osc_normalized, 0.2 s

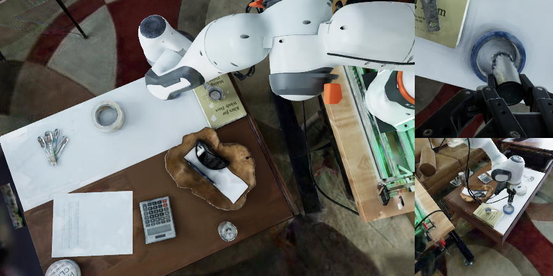R 593 -289 105, 1 0 -100, 88 48 1, 34. Camera 548 186 1271, -4 -20 -98, -98 21 0

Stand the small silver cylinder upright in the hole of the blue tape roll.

[0.000, 0.003, 0.000, 0.000, 0.000, 0.000, 1.00]
